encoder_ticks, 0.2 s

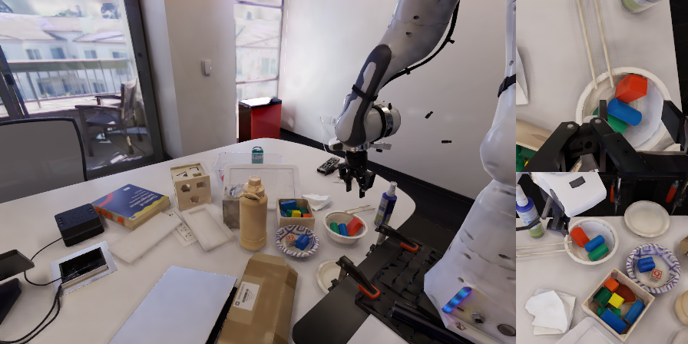R joints -16 23 -13 -142 -9 158 -100, 368 -239 166, -16 -7 -98, -97 21 14, 55. Camera 38 530 647, 65 -59 -48, -66 -75 2
1862,2315,1895,437,1951,3846,905,55

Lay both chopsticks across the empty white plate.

1794,2396,1933,511,1960,3867,802,55
